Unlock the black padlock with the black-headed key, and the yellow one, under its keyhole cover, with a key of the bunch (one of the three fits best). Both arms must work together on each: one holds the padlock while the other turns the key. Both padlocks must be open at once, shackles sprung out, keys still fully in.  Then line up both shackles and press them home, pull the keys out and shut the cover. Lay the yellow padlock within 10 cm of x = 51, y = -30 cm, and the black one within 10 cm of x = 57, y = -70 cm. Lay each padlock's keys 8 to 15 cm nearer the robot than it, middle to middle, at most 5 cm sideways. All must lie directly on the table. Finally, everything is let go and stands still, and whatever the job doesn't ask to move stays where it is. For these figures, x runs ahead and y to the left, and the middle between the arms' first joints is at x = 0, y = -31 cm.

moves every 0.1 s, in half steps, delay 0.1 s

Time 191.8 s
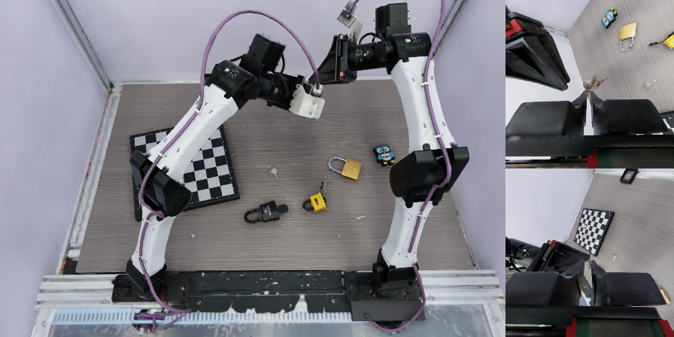C560 R533653403416544531554570547015 L529661396575560526470567432005

R500504498
R501506496
R504512491
R507518487
R506518491
R505516497
R504514503
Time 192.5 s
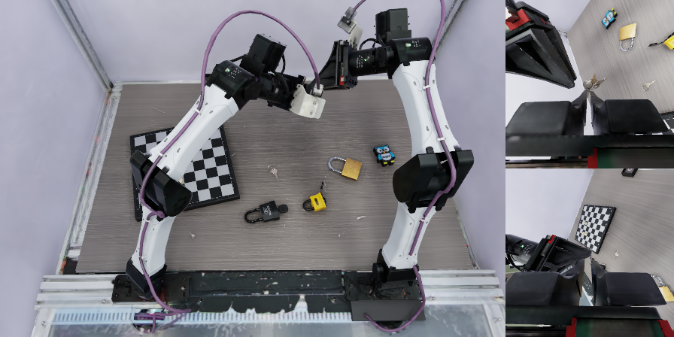C560 R534655399416545530554571546015 L529661396576560526470567432005

R501516504
R499514506
R497516506
R493516503
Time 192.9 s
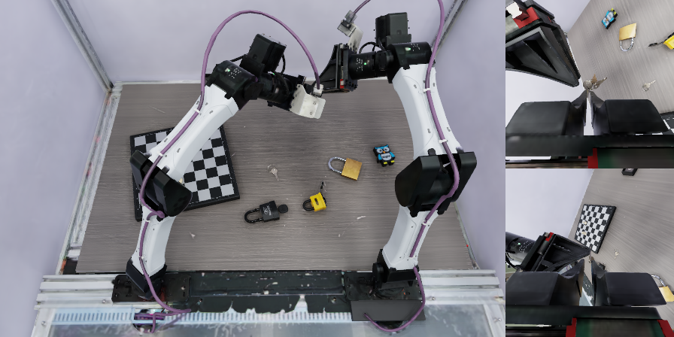C560 R534656398415544530553571546015 L529661396576560526470567432003

R491518502
R491518502
R493518503
R495518505
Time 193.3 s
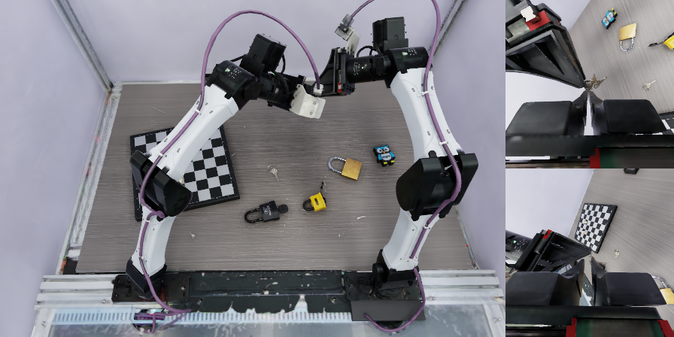C560 R532658397415544529553571547015 L529661396576560526470567432003

R495518505
R495518505
R495520505
R497516506
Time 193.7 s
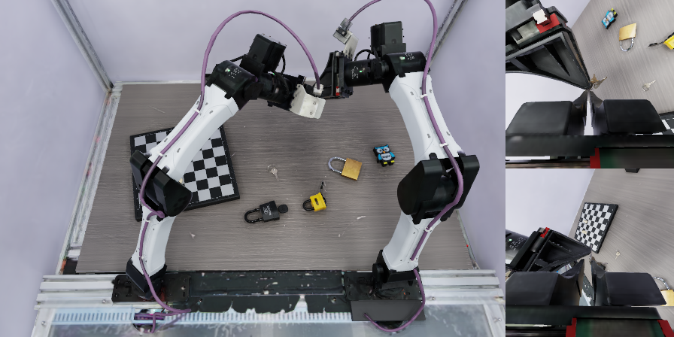C560 R531659396415543529552571548015 L529661396576560526470567432003

R497514507
R499514508
R499514508
R499514508499504496485
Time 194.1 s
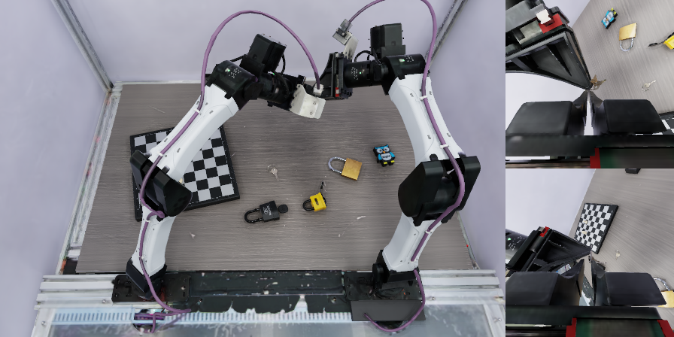C560 R531659396415543530552570548015 L529661396575560526470567432003

R499514508499504496485
R497510504498502498492
R494506501
R496506501
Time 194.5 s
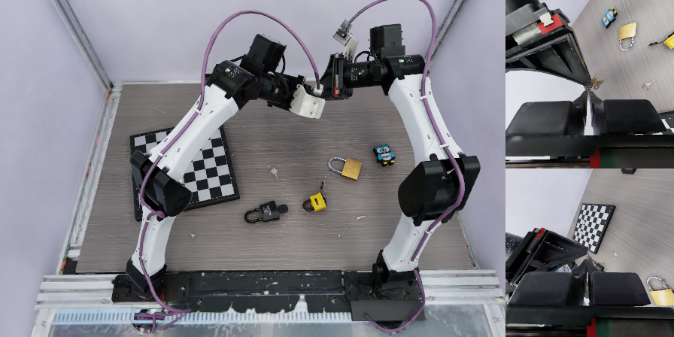C560 R532661397416544531554570547004 L529662396575561526470567432003

R496504501
R498504502
L502496498
L502496498
L502496498
L502496498
L504496499
L504496499
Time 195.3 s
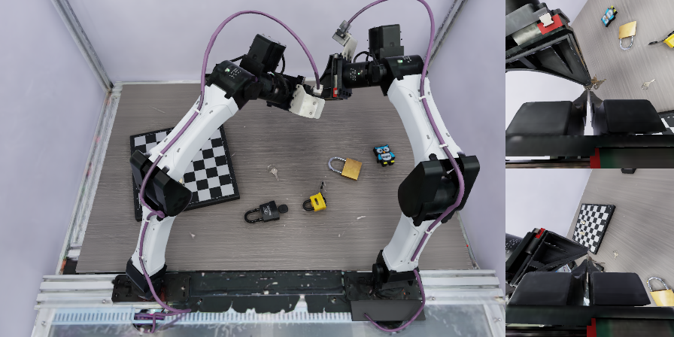C560 R531661397416545531555569547004 L529662396575561526470567432003

L504496499
L504498499
L504496499
L504498499
L504496499
L504498499
L504496499
L502498498
L502496498
L502498498
L502496498
L502496498
L502496498
L502496498
L502496498500502500517
L502498498500502500517
L502498498500502500514
L496504497
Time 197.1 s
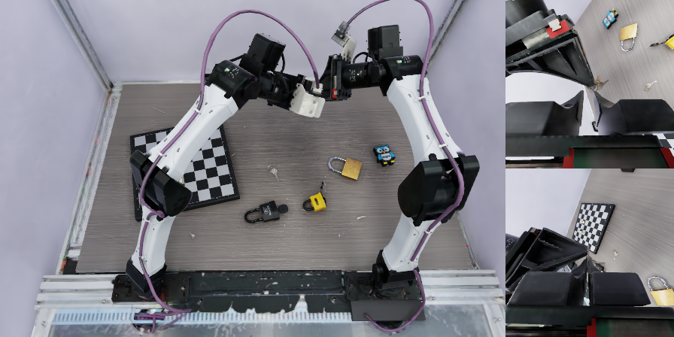C560 R531661396416545531555570546004 L529661396576559526470568433018

R500496502 L496506497
R500496502 L496506499
R500496502 L494508499
R502494502 L492514500497496506500
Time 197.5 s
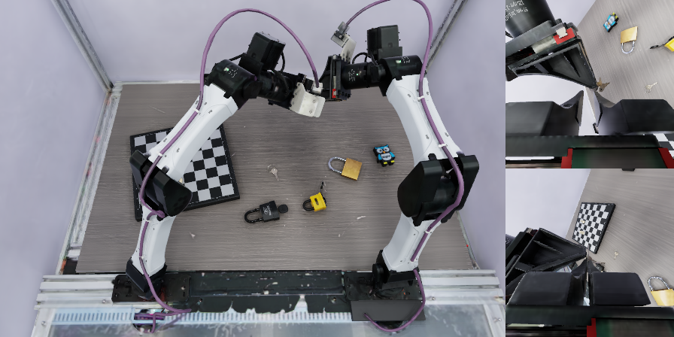C560 R530662396416545530554570546004 L531659396578557525470569434019

R506494503 L487520502497494507500
R507494505 L481516503497494507500
R507494505 L476512499497494507500
R507496505 L457498492497494507500
R507498505 L436486484494492509500
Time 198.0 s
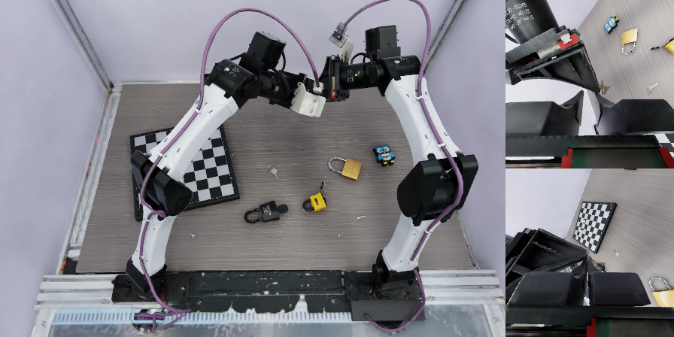C560 R530662396416545530554570547004 L531659396578557524470569434019

R504512509505494497498 L409490456486488510540
R501526515507488495498 L388494428475484512540
R502550521510480492498 L373514397465476512540
R502568523510474488498 L374512382462468507514
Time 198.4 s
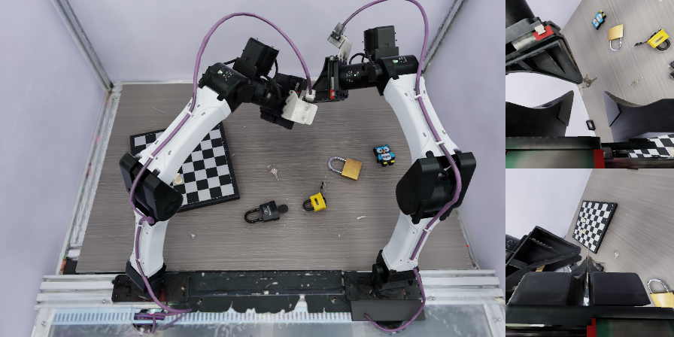C560 R529665398415545527552569550004 L521664387573566519467559426062

R501570516513472486498 L389532377458462508509
R499564508513468486498 L404546382457458510500
R493550495512468488498 L435564400458454516500
R488536488514468488498 L457582406457452520500
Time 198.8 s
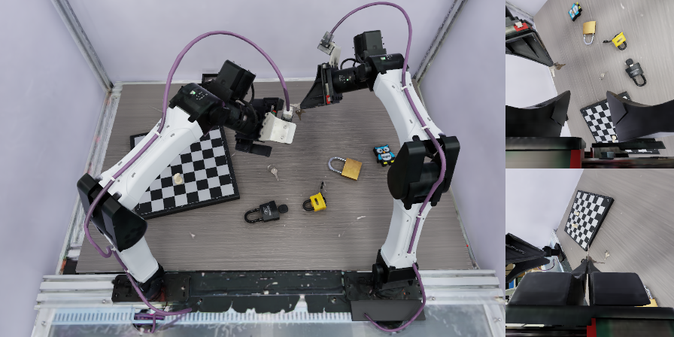C560 R529676402414549518549564560004 L507671368566573514476539411070

R477524473512468490498 L490588425459450521500
R465514461510466490498 L507592440461446523500
R452500450508468491498 L541590465467444522500
R450492442508470491498 L568598484471442525500
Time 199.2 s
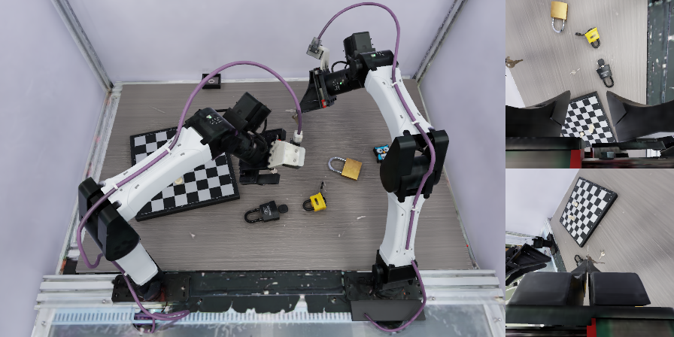C560 R525679400414551509541557571004 L509685354555583507488517402070

R446480433506472491498 L599618503472438527500
R444470428506474491498 L621612515478436528500
R448458431506478491498 L629598527488440522500
R454456432506482491498 L625592530492442519500
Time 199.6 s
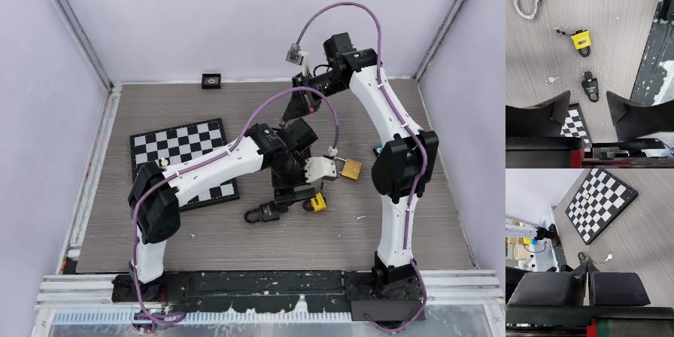C560 R516677392414552499532555577004 L526705351540592503505501400070

R474466446504488491498 L583582526495454515500
R489474461504494491498 L547570523499462514500
R504480476504498491498 L510538520502474511500
R511482484506500491498 L498508520505480505500
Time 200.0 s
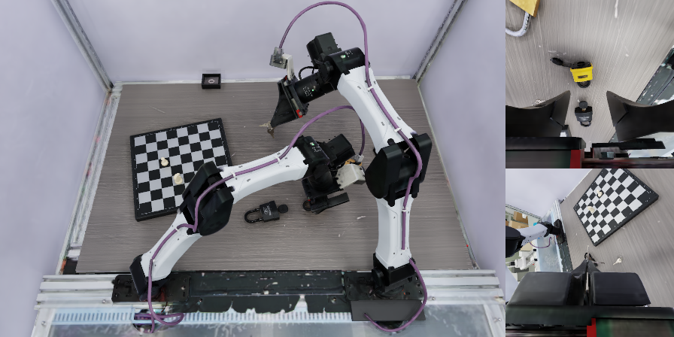C560 R509674386415552492526555579004 L542721352532595504522496402070

R513482486506502491498 L496488522508486501500
R512486488506502491498 L494484519508490500500
R512486488505502493498 L494484519508490500500
R511486486505502493498 L494484519508492500500
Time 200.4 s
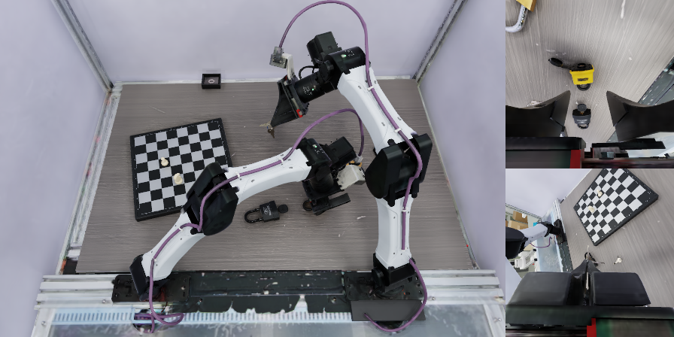C560 R509673386415552492527555579004 L542723352531595504525496403070

R509484487505500493498 L494484519508492500500
R506486489505500495498 L494484519508492500500
R503494493 L495484517506494499500
L497484516506494499500
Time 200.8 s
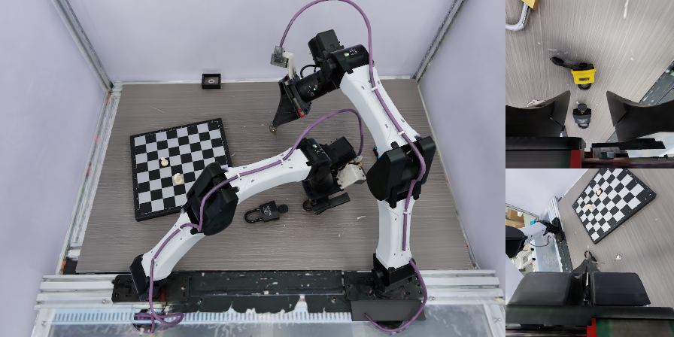C560 R510671384417555494529552581004 L541723353530595506527498404070

R500504500 L498484510
R500506502 L501484506
R500506502 L501484504
R500504502 L504486503
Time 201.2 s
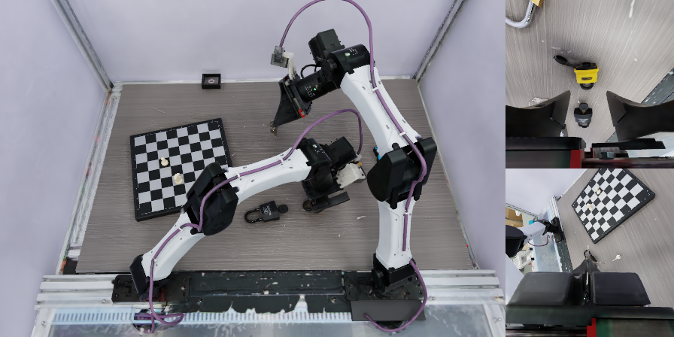C560 R510671384417555495529551581004 L541723354529595508529500404070

R500504502 L504486501
R500504502 L502488498
R500504502 L502490498
R500504502 L500492500
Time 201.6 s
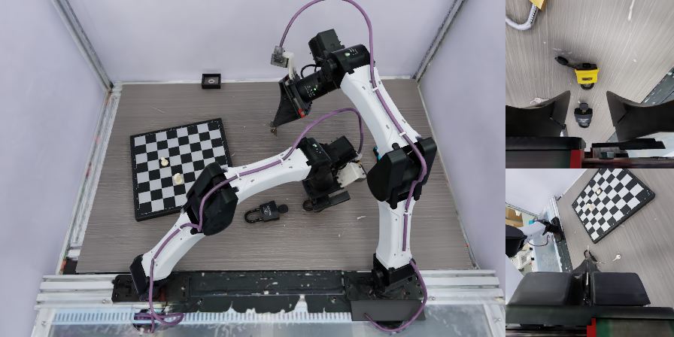C560 R510671384417555495529551581004 L541722354530595509529500404070

R498504502 L500492500
R500504502 L498494500
R500504502
R500504500
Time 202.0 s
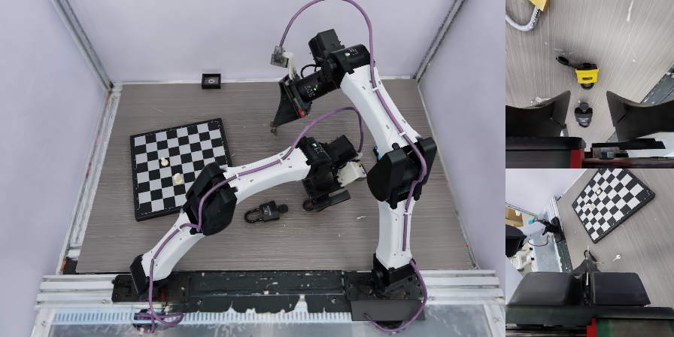C560 R510671384417555495529551581004 L542721354530595509529500404070

hold
L498506498
R498504500 L498506498
L498506498
L498506500
L498506498
L500514500
L502522502498498502500
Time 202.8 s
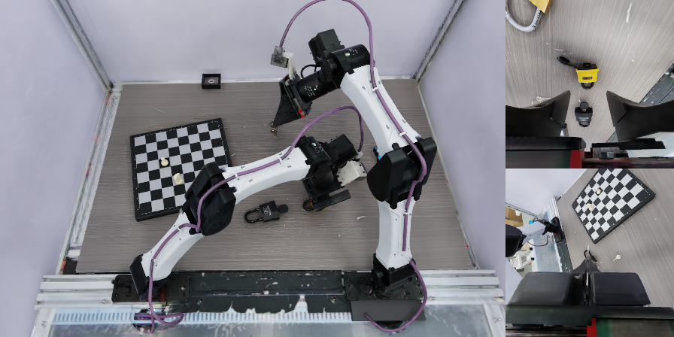C560 R510671384417556494529551581004 L542721354531595509529500404070

L507538505
L511552506498496502500
L515562509498494502500
L511562506497494504500
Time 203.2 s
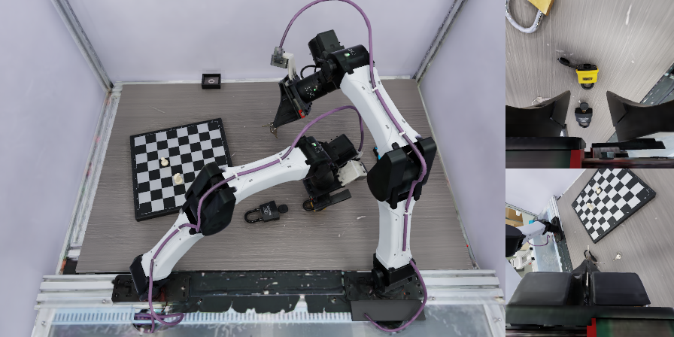C560 R510671384417556494529551581004 L543721355532594510529500404070

L509572506497496506500
L506576503497498507500
L506576503497498507500
L504576503497498507500
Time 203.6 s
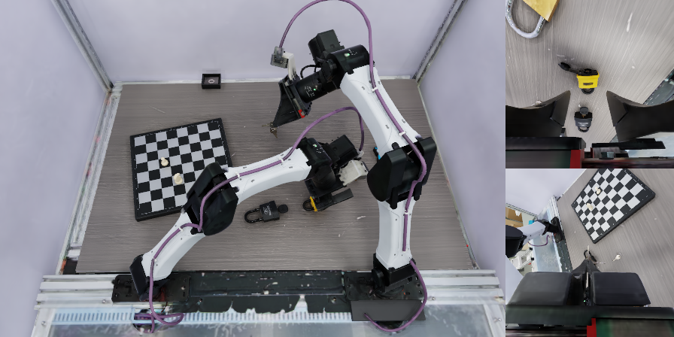C560 R510671384417555495529551581004 L544723355533594511530500405070

L504576503497498507500
L502574502497498507500
L500574500496498509500
L498574500496498509500
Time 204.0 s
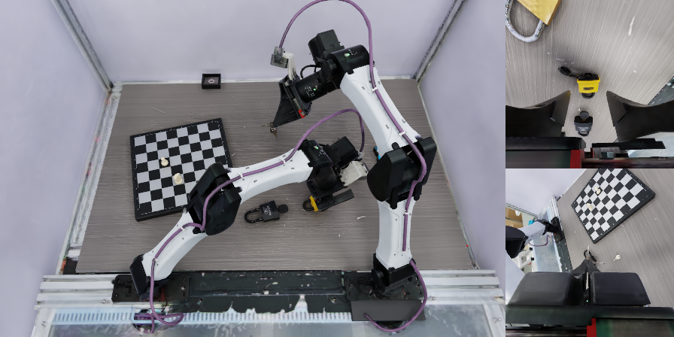C560 R510671384417555495529551581004 L546725356534593511531500405070

L494570499496498509500
L494564501496498509500
L492560499496498509500
L492560499496498509500
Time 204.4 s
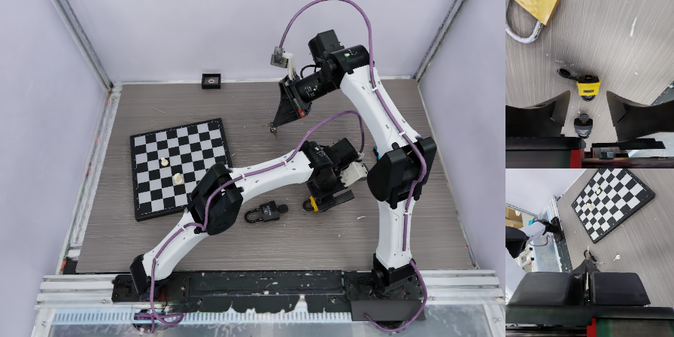C560 R510671384417555495529551581004 L546726356534593511531500405070

L492560499496498509500
L492560499496498509500
L491556496496500509500
L493538497497500507500
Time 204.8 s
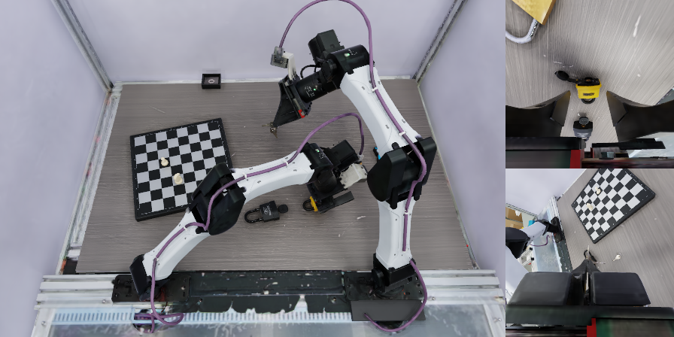C560 R510671384417555495529551581004 L546731356532594510531500405070

L496514499
L504494503
L506488503
L504488503
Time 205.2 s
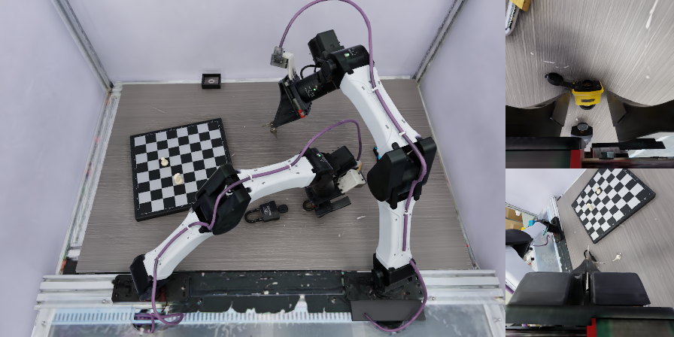C560 R510671384417555494529551581004 L545735355529595509531499405070

L504488503
L504488503
L504488501
L504488501
L504488501
L502490502
L502490502
L502492500
L502492500
L500492500
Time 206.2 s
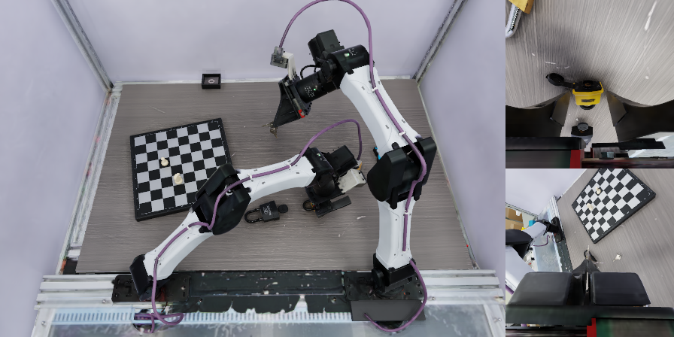C560 R510671384417555494529551581004 L545735356530595509531499405070

L498494500
L498496500
L498496500
L498496500
L498496500
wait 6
L500496500500500500460
L500498500500500500460
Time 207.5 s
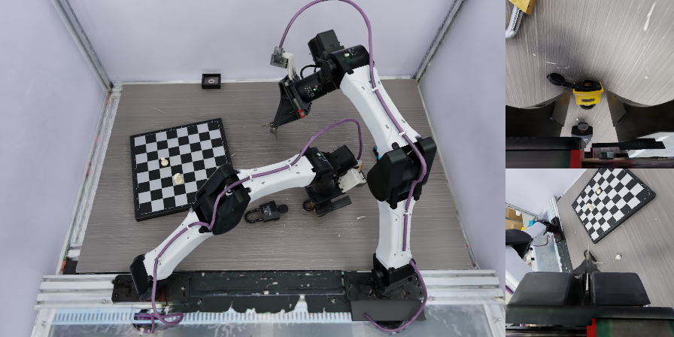C560 R510671384417555494529551581004 L545734356530595509531499405059

L500498500500500500460
L500498500500500500460
L500498500500500500460
L500498500500500500460
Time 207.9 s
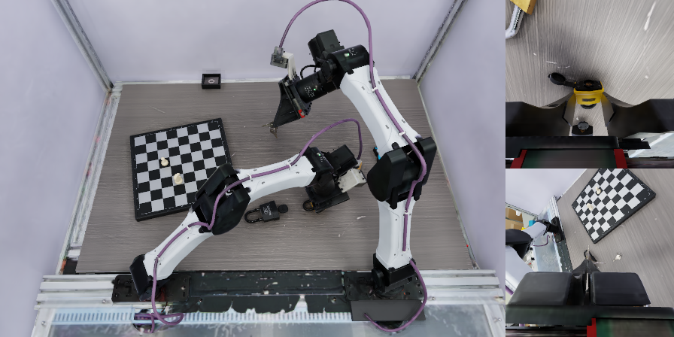C560 R510671384417555494529551581004 L545734356530595509531499405045

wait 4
L502480500
L502464500
R502504500 L487432493507498503490
R504508501 L474408487515496505490
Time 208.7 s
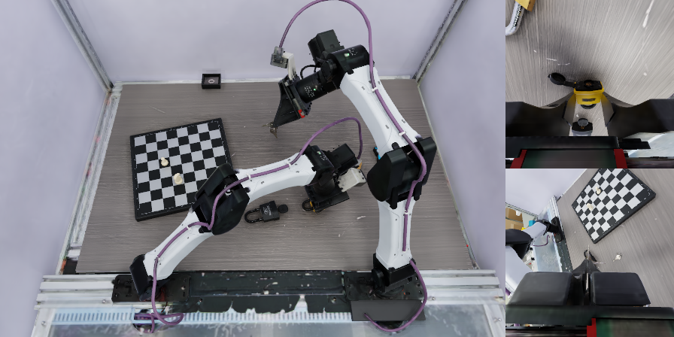C560 R510671384417555494529551581004 L544731355529595509531499405045

R506516501500496500498 L425394465532492514490
R508522501504494501498 L390386445545490521490
R511528498506492501498 L355394430556488527490
R515538495506490501498 L349402437564486526490
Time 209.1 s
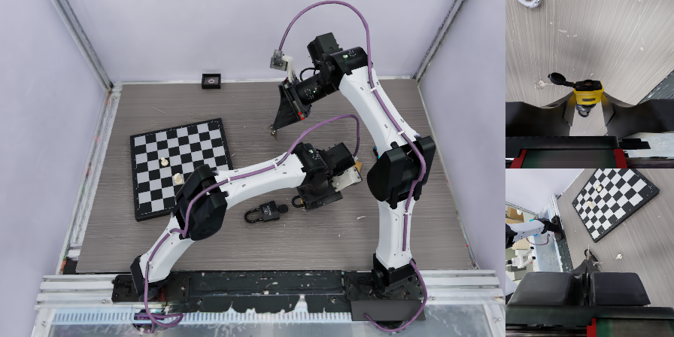C560 R510675383418556491528554580004 L530712347520595525532518407045

R516534491510486502498 L348420455568482525490
R516522489516484503498 L347434471571480524490
R516516481520480504498 L357446483571480522490
R517516475520478504498 L366452489570480519490
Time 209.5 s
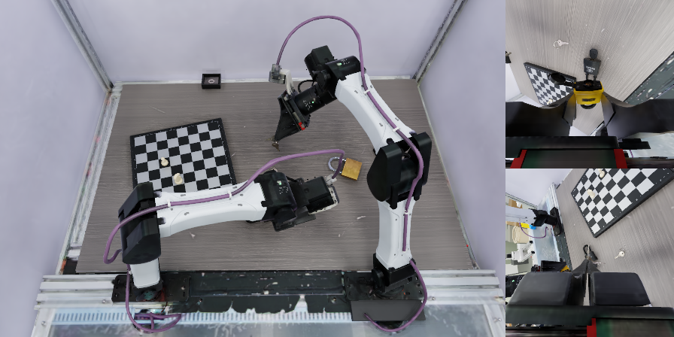C560 R512684380419557485523555580004 L507698337512584552531547417045

R517510465521476506498 L386462499568482515490
R518502457523474508498 L399470505567482513490
R518498446523472508498 L420486513565484510490
R517496440522470510498 L437494519563486510490
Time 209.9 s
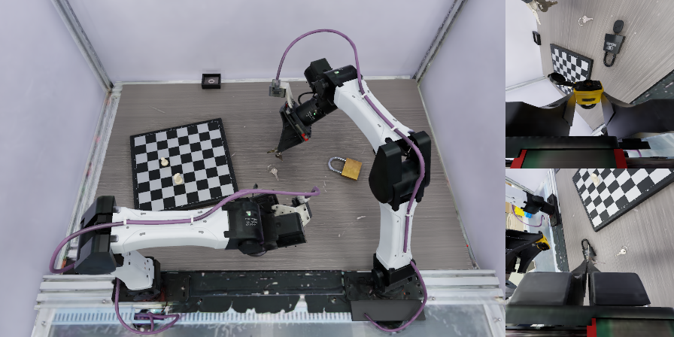C560 R514690374421557479515551585004 L492692333506568573532568434045

R515498430520468510498 L461508525560490507490
R513500419519466510498 L478516530558492505490
R513500409518462512498 L502528535555494500490
R514498403518460514498 L519536538551496498490
